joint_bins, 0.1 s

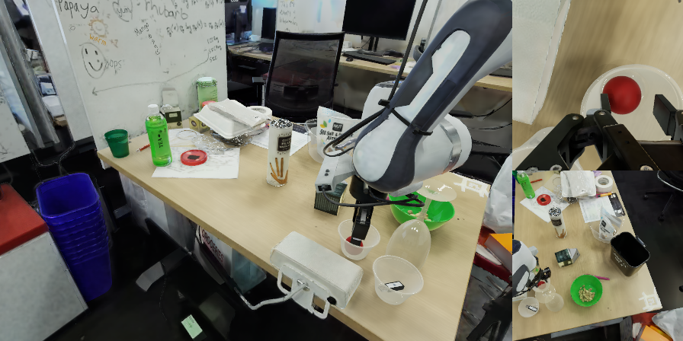R joints 20 30 -13 -136 25 163 135, 482 27 55, 0 0 -100, 50 -87 0, 47. Camera 258 521 527, 65 -55 -53, -63 -77 2

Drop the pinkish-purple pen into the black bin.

128 128 128 128 128 128 128 138
